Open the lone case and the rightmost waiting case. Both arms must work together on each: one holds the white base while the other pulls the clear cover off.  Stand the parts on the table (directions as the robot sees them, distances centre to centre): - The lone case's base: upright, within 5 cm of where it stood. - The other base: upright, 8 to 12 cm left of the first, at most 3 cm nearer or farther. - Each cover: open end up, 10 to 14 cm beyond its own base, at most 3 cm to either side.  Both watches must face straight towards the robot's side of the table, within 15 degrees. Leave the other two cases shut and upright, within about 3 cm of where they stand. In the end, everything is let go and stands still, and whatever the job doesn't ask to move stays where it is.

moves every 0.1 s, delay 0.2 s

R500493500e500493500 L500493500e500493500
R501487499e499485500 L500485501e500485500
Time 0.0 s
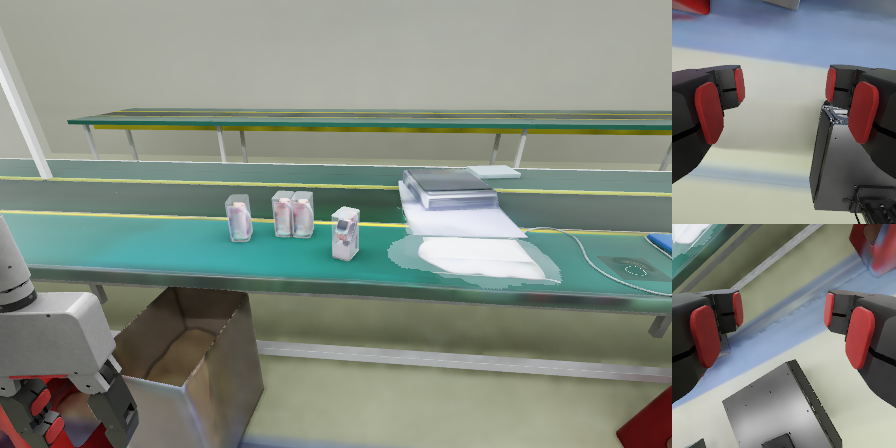C526 R625574286496582558579538452106e668537207 L392640333498600499600502501106e357576303 E500526

R501485500e501481499 L500482501e500482499
R502486500e502480498 L500482500e501482498
R502483500e502479498 L499481500e501480498
R501483499e501479499 L500481501e501481499
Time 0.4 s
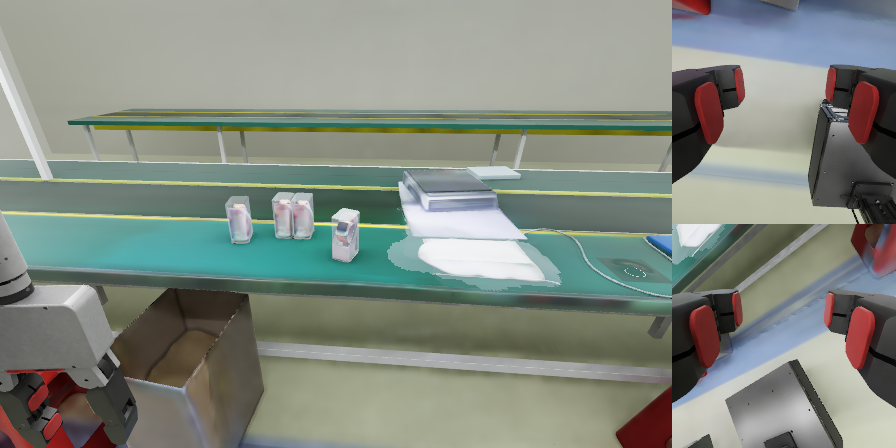C526 R625570286496581558579538452106e668535208 L392636333499600498600501501106e357572303 E500526

R501485499e503479498 L500481501e501481498
R501483500e503478498 L500481501e501480498
R501483500e502478499 L500481501e501481498
R502485499e503479498 L500481501e501482498
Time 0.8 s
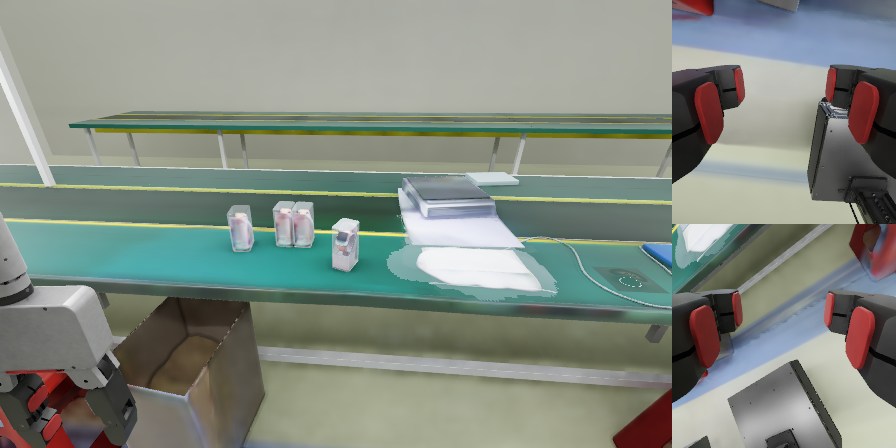C527 R623574282496581558579538452106e666538203 L390639329499600498600501501106e355576300 E500526

R501483499e503478498 L499481500e501480498
R501483500e502478498 L499481500e500481498
R501485500e503479498 L500482500e501482498
R501483500e503478498 L500481501e501480498
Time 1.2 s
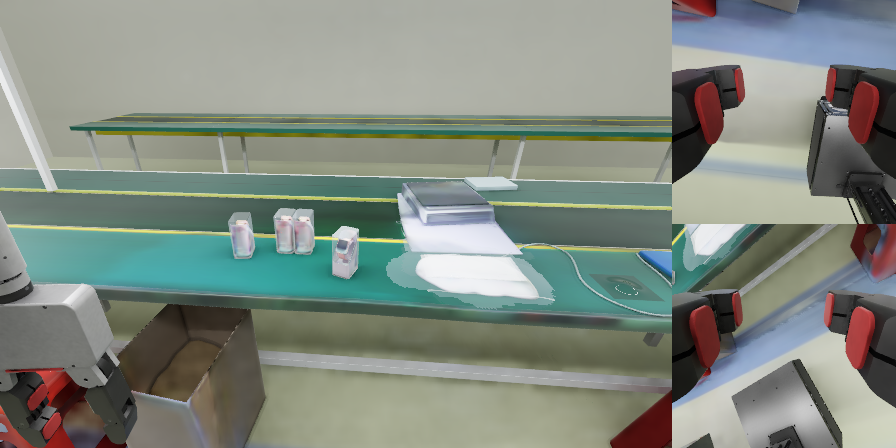C527 R623574288496581558579538452106e666539209 L391640336499600499600501500106e356577307 E500526

R501483500e502478498 L500481501e501480498
R502485499e503479498 L500481501e501481498
R501489499e504483498 L500486500e501487498
R501496499e503491498 L500494500e501494498
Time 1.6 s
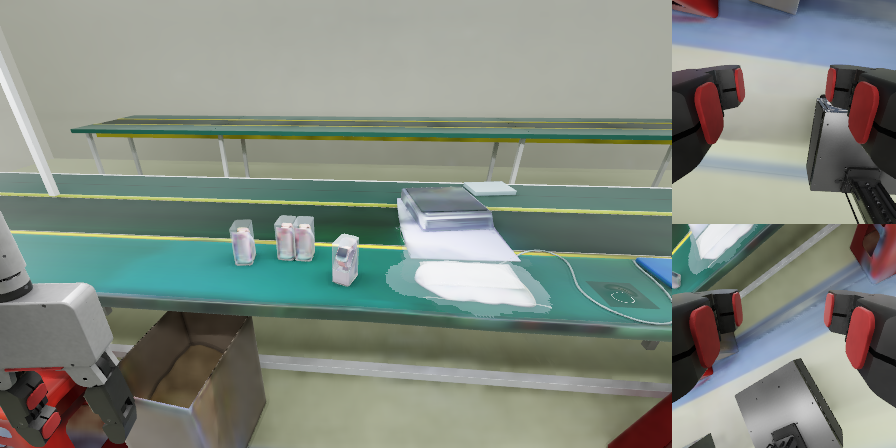C527 R623571282497581558578538450106e664537202 L391637334499600498600501498106e355574305 E500526

Re503496498 Le501498498
Re503496498 Le501499498
Re503496498 Le501499498
Re503496498 Le501498498
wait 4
R495500505499503503500 L503499501500500499500
R489501509499506506500 L506499501500500497500
R475503518497512513500 L512497503500500494500e486489493
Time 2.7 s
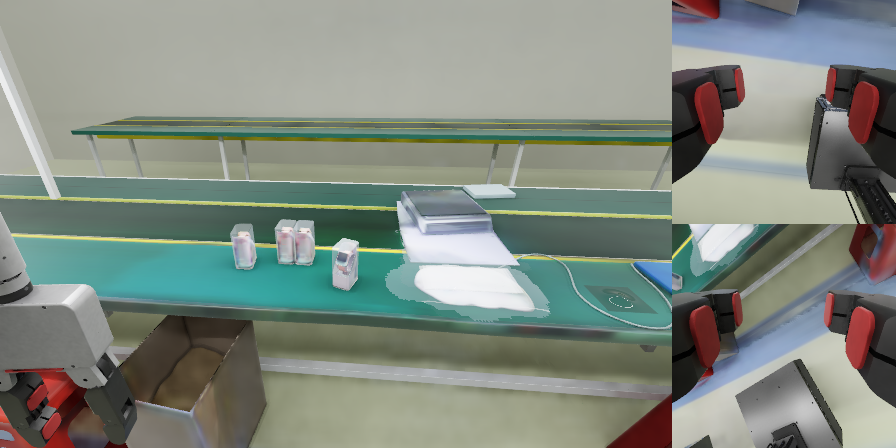C526 R623571284497582558578539450106e665535204 L391637333499600499600501499106e355573304 E500526

R463505525495517519500 L518496504500500492500e484487491
R450506535492525525500 L525491506500500488500
R440506542490530530500 L530488507500500486500
R436507544487532531500 L532484507500499485500
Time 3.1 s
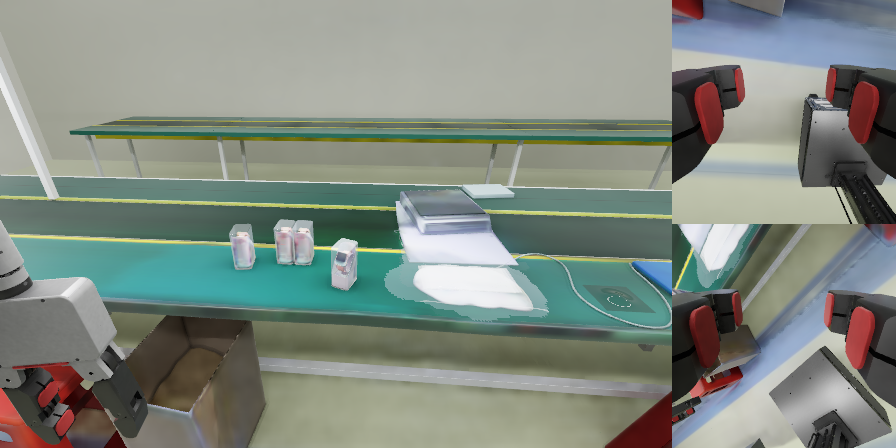C526 R614572291491583555561549437106e663531204 L396636335506600499600494499106e352571302 E500526

R434507543485533531500 L533481507500499484500
R434508543483534530500e460447523 L532477507500500484500
R435509543481534529500e459451531 L531475507500500484500
R436511541479534528500 L529471508500500485500
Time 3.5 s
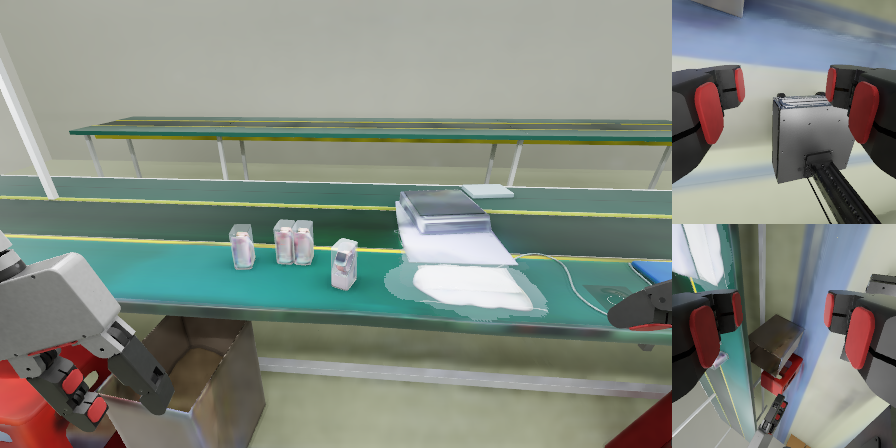C526 R584575311474585546492546411106e650509210 L411628338530595499595470500106e350571300 E500526

R436513540478534527500 L528467508500500485500
R437512539476534525500 L526463508500500484500
R438510538474533524500 L525461507500500484500
R439509537472532523500 L523458507500500484500
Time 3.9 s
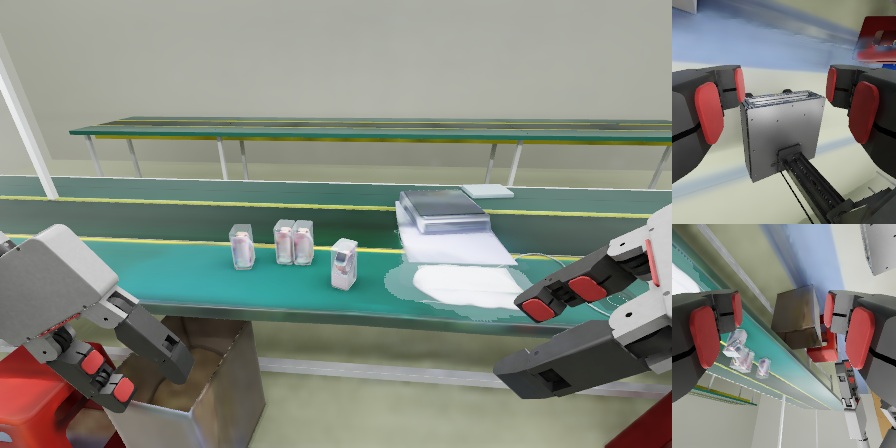C526 R557579329460584536437503422106e633492227 L422616341551586499586449501106e350571300 E500526

R440508537471532522500 L521456508500500484500
R441505535469531520500 L518453508500499484500
R442504532468531519500 L517450507500499485500
R448503521466530518500 L517448506500500485500
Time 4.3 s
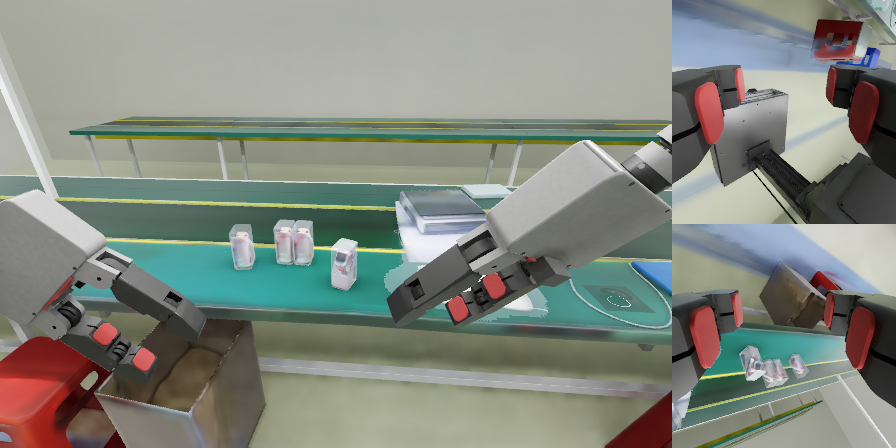C526 R534581343447581526418459461106e620487250 L430601344568574499574432501106e350569300 E500526

R454502511465529517500 L518448505500500485500
R465502501465529513500 L517455503500500487500
R474504495464530511500 L515462502500500489500
R484508492465531509500 L510474501500500493500
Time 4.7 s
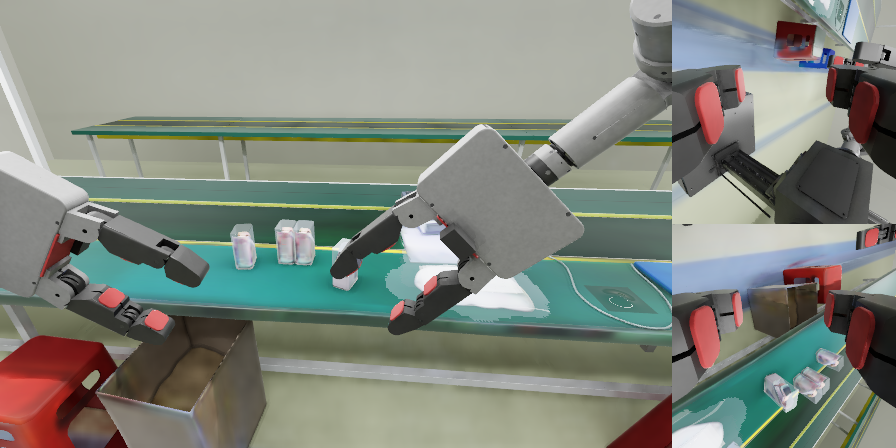C526 R513582354435574515430433526106e608492273 L437580347582557500557418501106e351566301 E500526

R492511493466532506500 L507484500500500496500
R497514496468531504500 L504493500
R499515499469531504500 L501498500
R499513499474526503500
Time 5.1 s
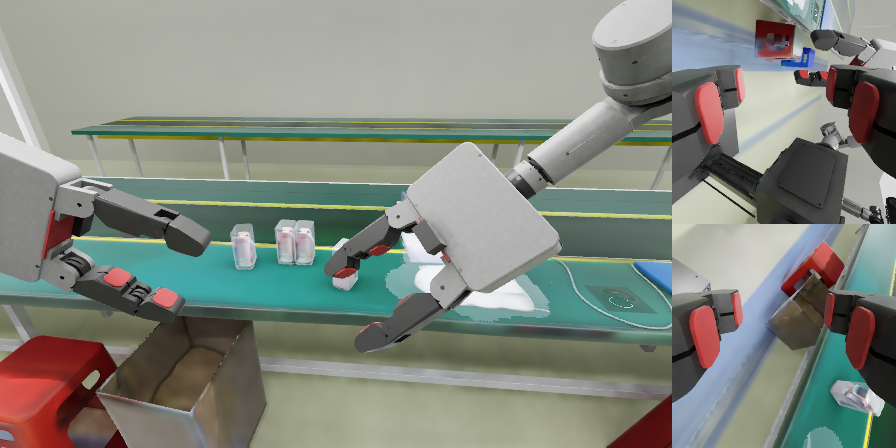C526 R505585351430571508469460586106e603494278 L442568348588547500547412501106e352565302 E500526

R499511500478522502500
R499506500486514502500
R500504500492509501500
R500502500496504501500
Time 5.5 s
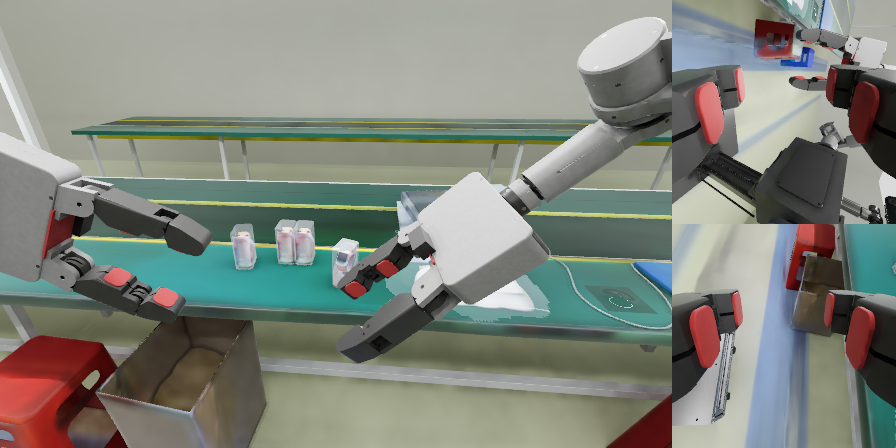C526 R505591350429570508505494600106e600494278 L442568348588547500547412501106e352565302 E500526

Re504501502
hold
hold
hold
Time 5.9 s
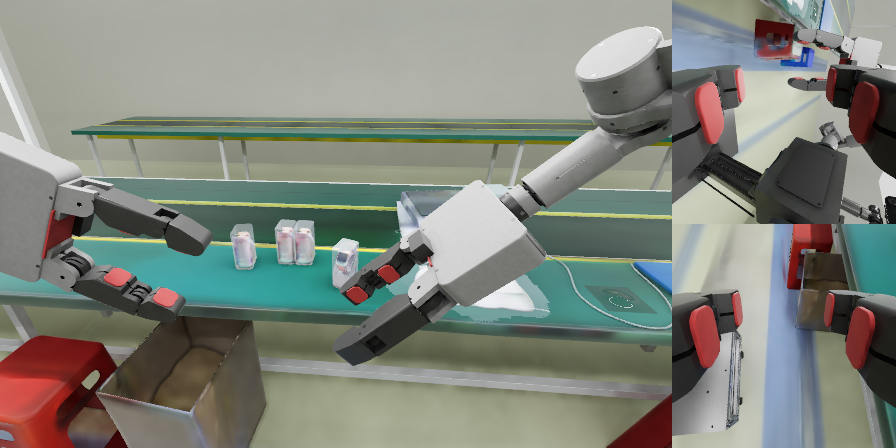C526 R505592350429570507510500600106e600494278 L442568348588547500547412501106e352565302 E500526

hold
B505500500
B510501500
B514502500
B518502500
B519503500
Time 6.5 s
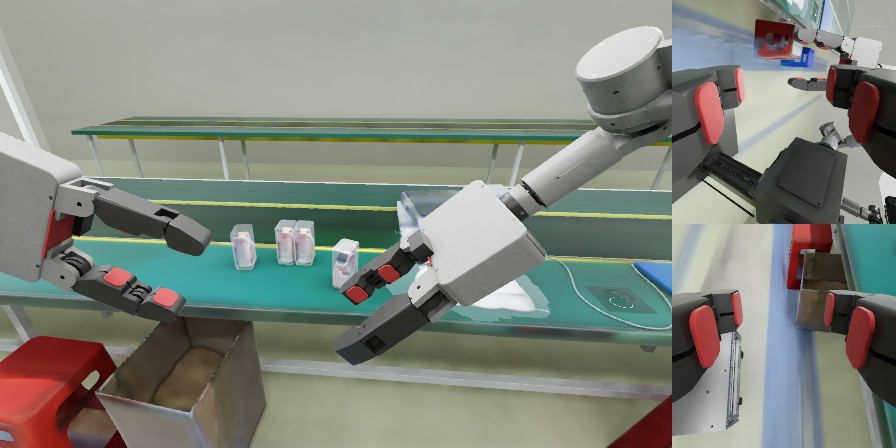C526 R505592350429570507510500600106e600494279 L442568348588547500547412501106e352565303 E500526

B520503500
B520504500
B520504500
B520504500
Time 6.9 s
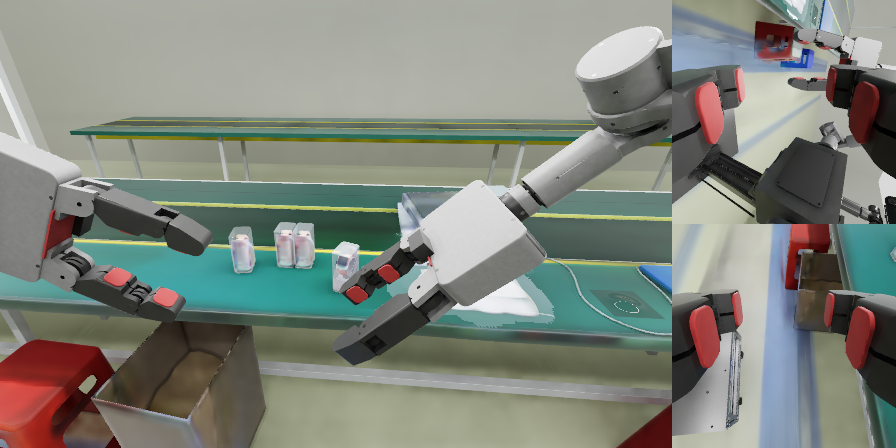C527 R504594351429570507510500599106e600497279 L442571348588547500547412501106e352568303 E500526

B520504500
B520504500
B520504500
B519504500
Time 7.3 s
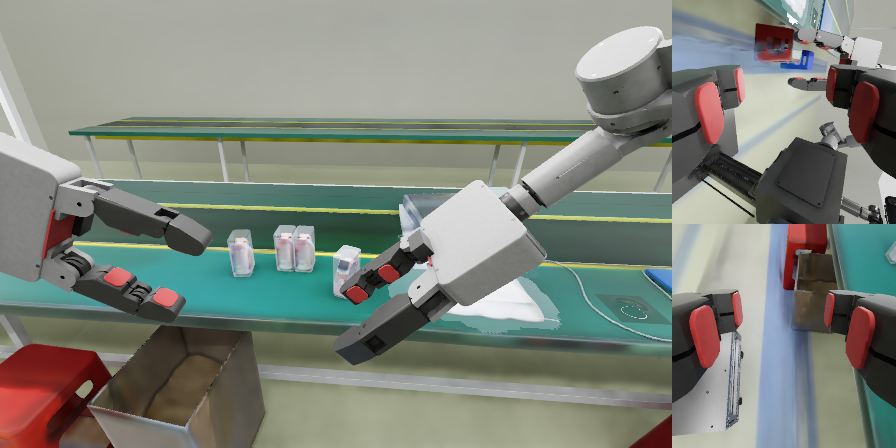C525 R506588352429570507510500600106e602491281 L444564350588547500547412502106e353561304 E500526

B519504500
B519504500
B520504500
B520504500
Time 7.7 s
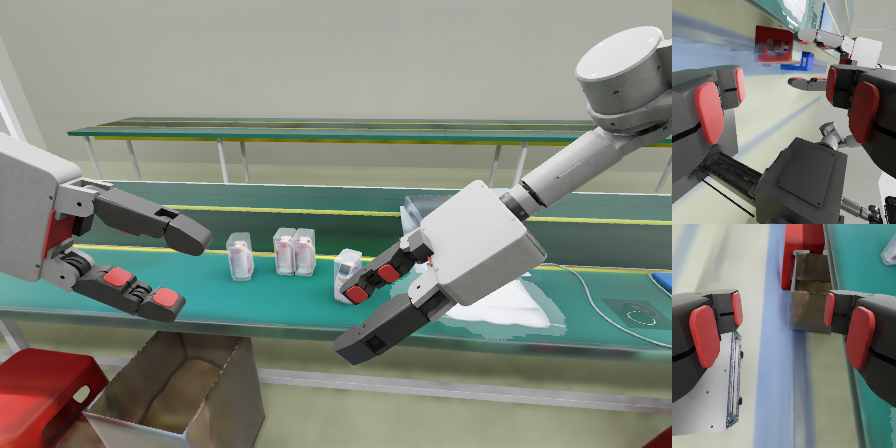C526 R502590350429570507509500600106e598493279 L440567347588547500547412502106e350564301 E500526

B520504500
B520505500
B520505500
B520505500
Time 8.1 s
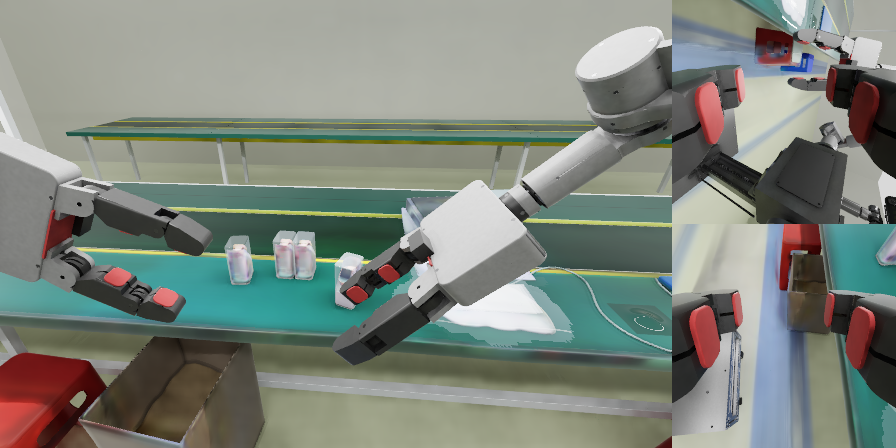C526 R506596349429570507510500600106e602498278 L444572346588547500547412502106e354569300 E500526

B520504500
B520504500
B519504500
B519504500
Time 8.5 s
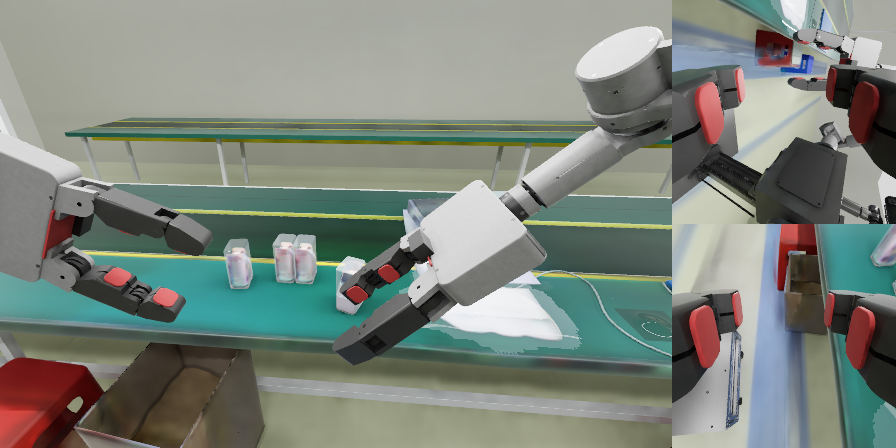C526 R507594354429570508510500599106e603496282 L445570352588547499547412501106e355567306 E500526

B519504500
B519504500
B520504500
B520504500
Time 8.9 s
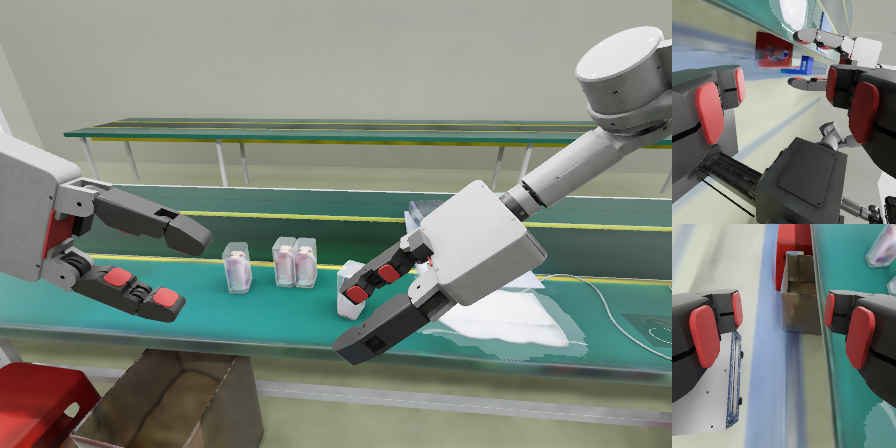C526 R507596349429570508511500599106e602498276 L445572347588547499547412501106e354569302 E500526

B520504500
B520504500
B520504500
B520504500
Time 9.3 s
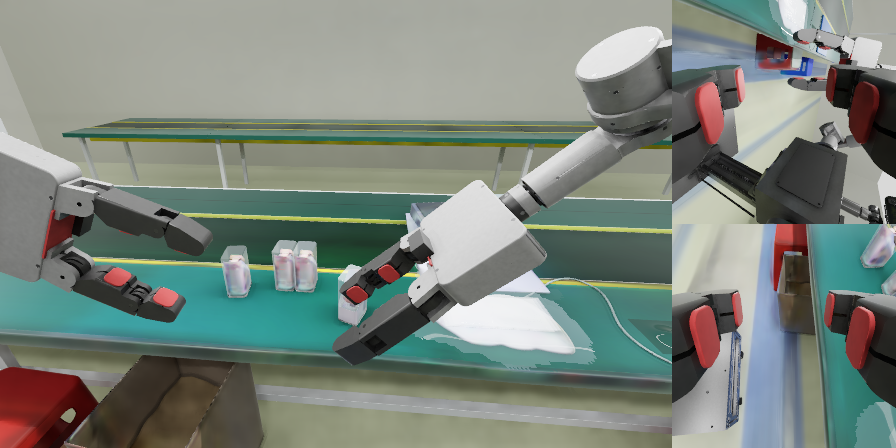C526 R499590351429570507510500600106e595493280 L437566348588547500547412502106e347563302 E500526

B520504500
B520504500
B519504500
B519504500
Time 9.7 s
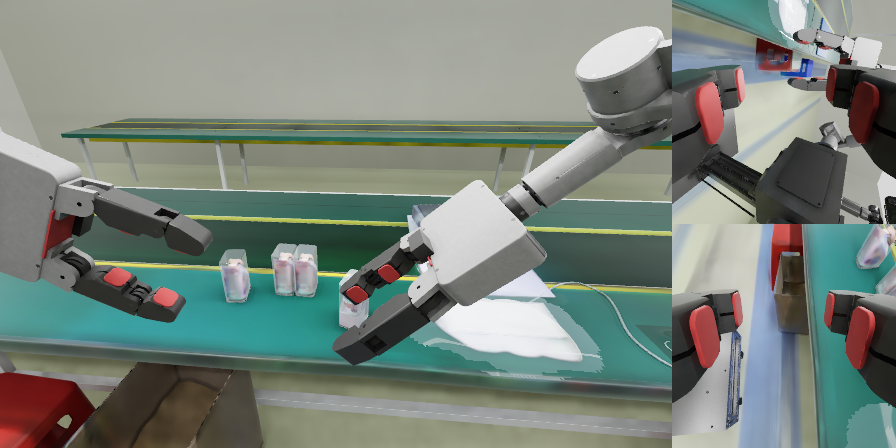C526 R503595349429570507509500600106e599497278 L441571346588547500547412502106e351568300 E500526

B519504500
B520505500
B520505500
B520505500
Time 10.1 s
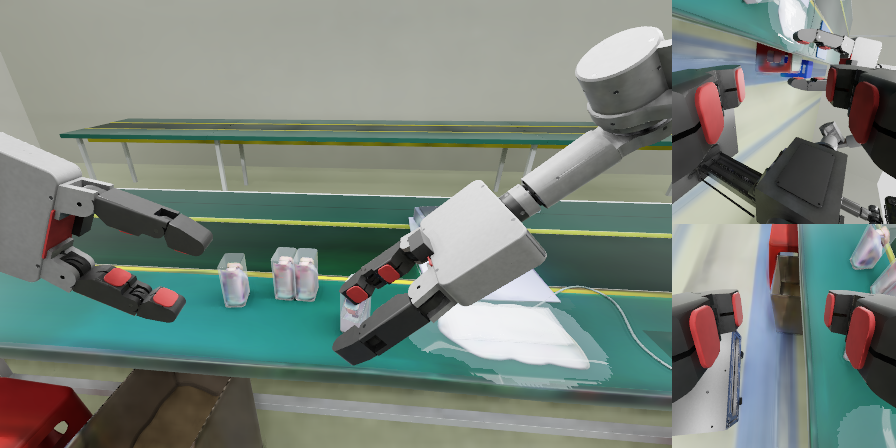C526 R506593352429570507509500600106e602495282 L444569350588547500547412502106e354566303 E500526

B520504500
B520504500
B520504500
B520504500
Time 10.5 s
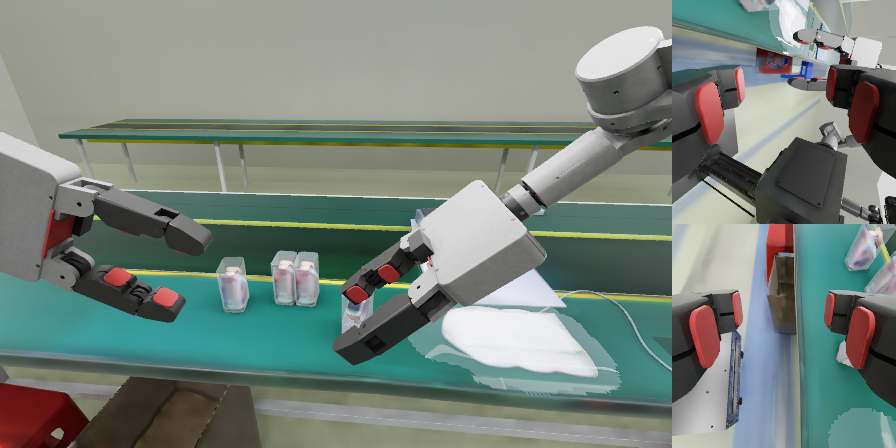C526 R504590346429570507509500600106e600493275 L441567343588547500547412502106e352564297 E500526

B520504500
B519504500
B519504500
B519504500
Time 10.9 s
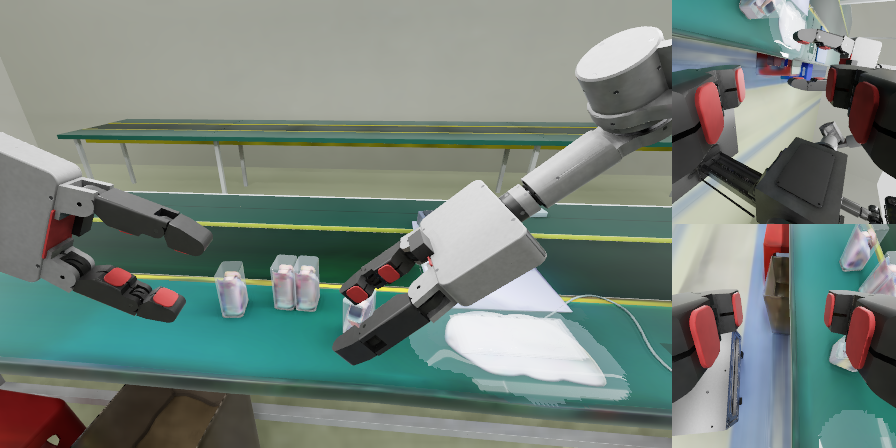C527 R509591353429570507510500599106e604494281 L446568350588547500547412501106e356565305 E500526

B520504500
B520504500
B520504500
B520504500
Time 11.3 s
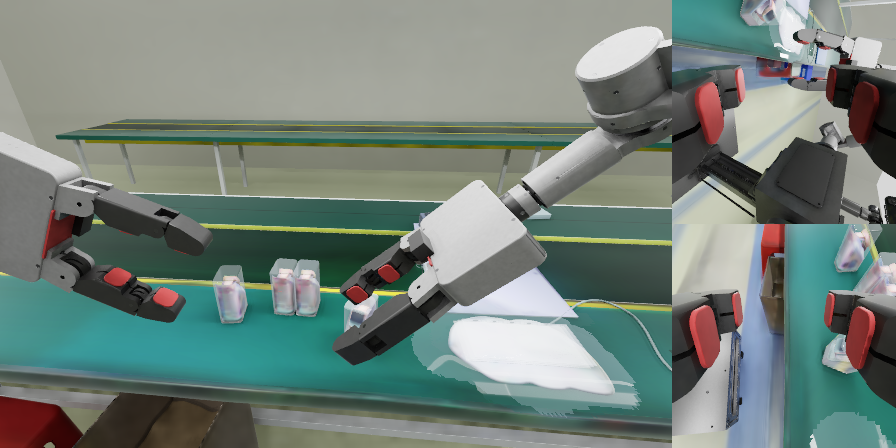C526 R506593350429570508510500599106e602495278 L444569347588547499547412501106e354566302 E500526

B520504500
B520504500
B520504500
B520504500
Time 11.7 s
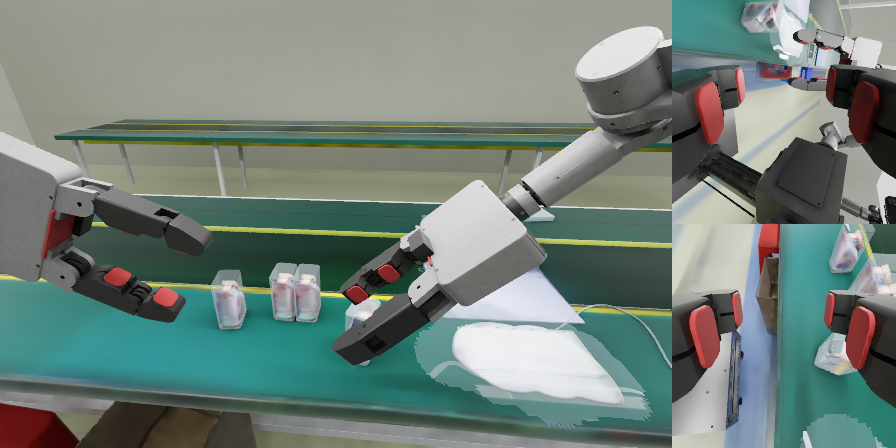C526 R505593352429570506508500600106e602496282 L443569349588547501547412502106e353566302 E500526

B519505500
B519505500
B519505500
B520504500
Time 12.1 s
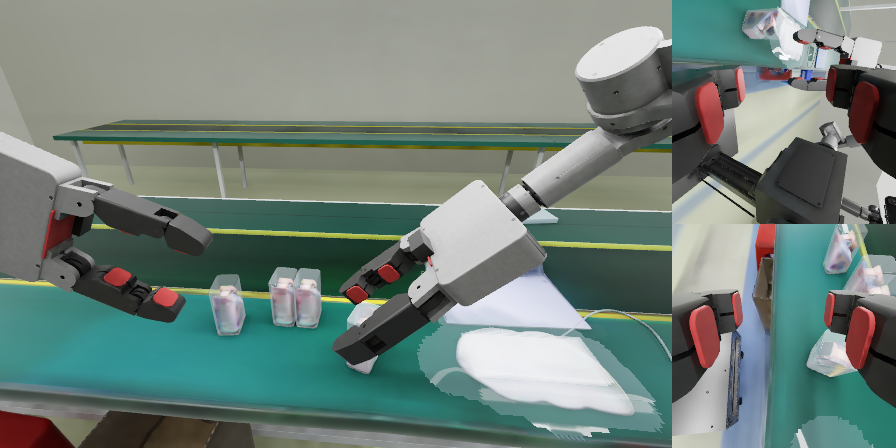C527 R508594349429570507509500600106e604496278 L446570346588547500547412502106e356567299 E500526

B520504500
B520504500
B520504500
B520504500
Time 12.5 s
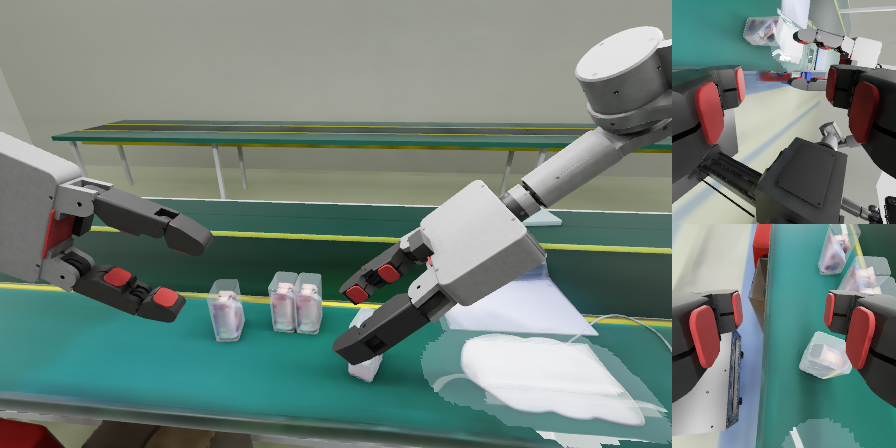C527 R505593351429570507510500600106e601496280 L443569349588547500547412501106e353566303 E500526

B520504500
B520504500
B520504500
B519504500
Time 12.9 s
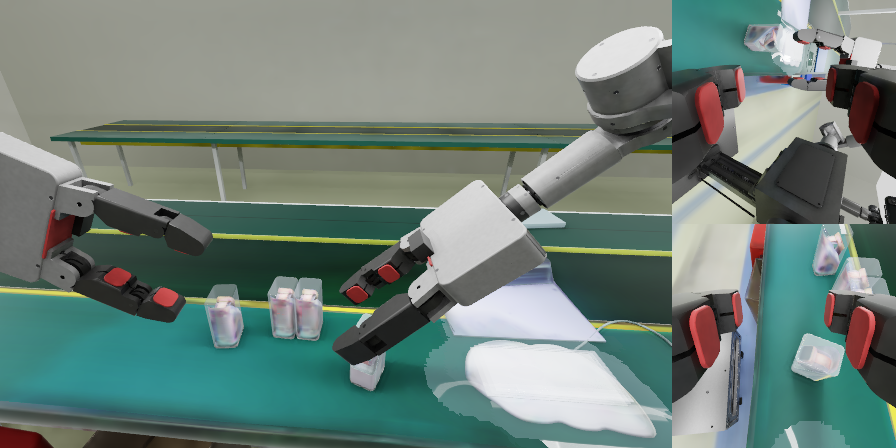C527 R507595350429570508511500599106e602497277 L445571348588547499547412501106e354568304 E500526

B519504500
B519504500
B520504500
B520504500
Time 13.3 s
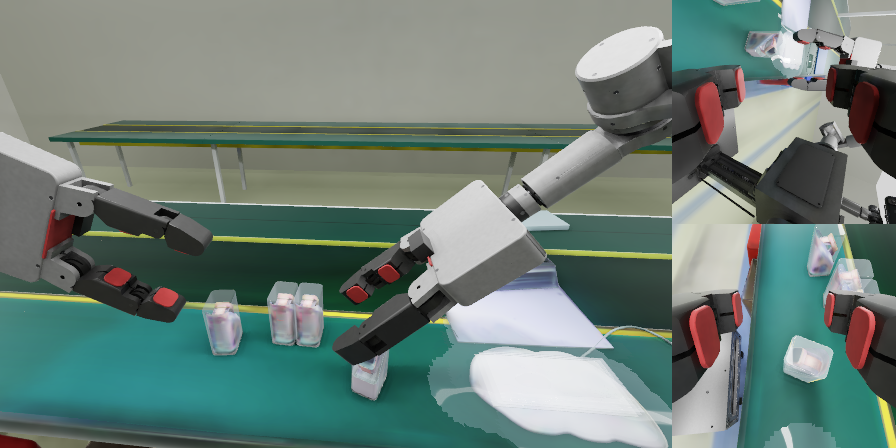C526 R507592351429570507509500600106e603494280 L444568348588547500547412502106e355565302 E500526

B520504500
B520504500
B520504500
B520504500
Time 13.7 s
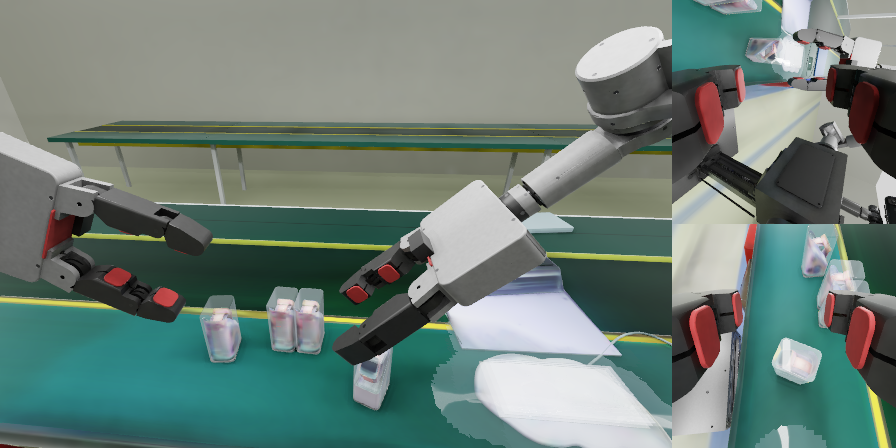C527 R505594351429570507509500600106e601497280 L443570348588547501547412502106e353567301 E500526

B520504500
B520505500
B519505500
B519505500
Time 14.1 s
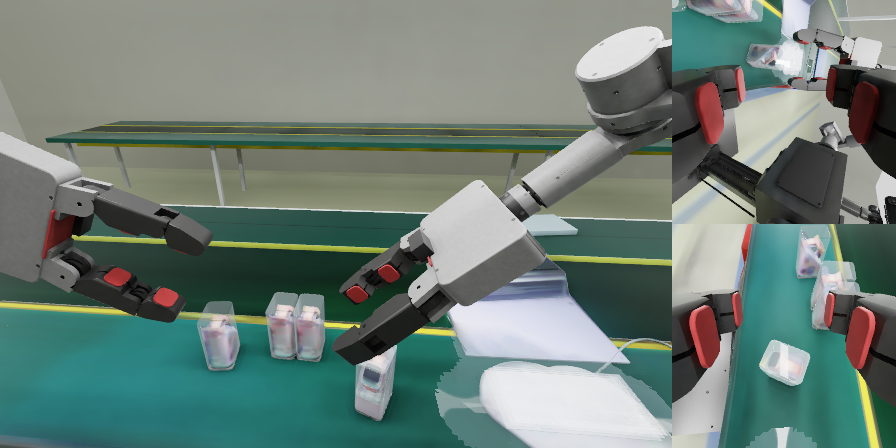C527 R507596351429570507510500600106e602498280 L444572348588547500547412502106e354569302 E500526

B519504500
B520504500
B520504500
B520504500
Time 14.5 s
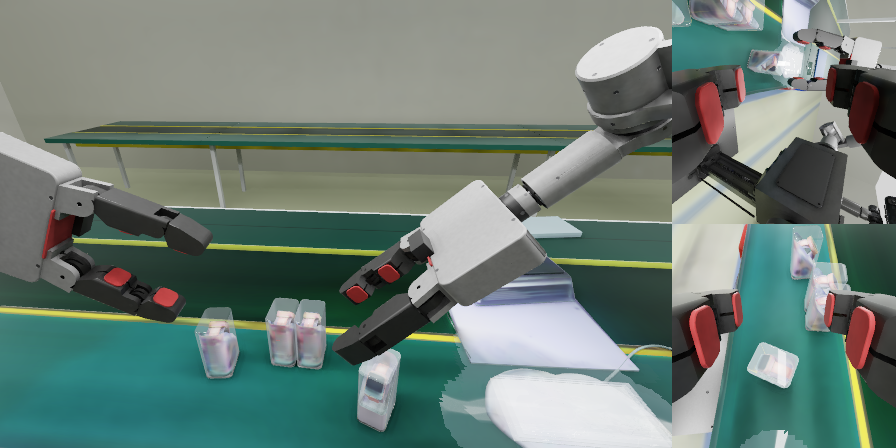C527 R504593350429570507510500600106e600496278 L442569347588547500547412501106e352566302 E500526

B520504500
B520504500
B520504500
B520504500
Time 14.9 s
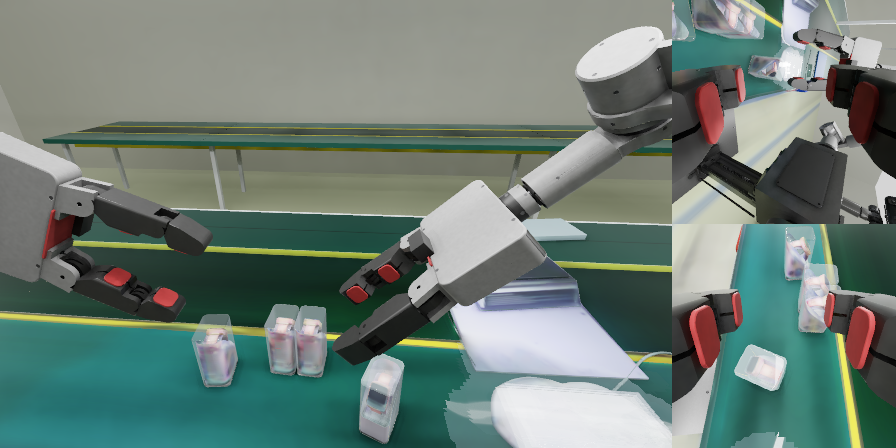C526 R506589353429570507509500600106e602491282 L444565350588547500547412502106e354562304 E500526

B520504500
B519504500
B519504500
B519504500
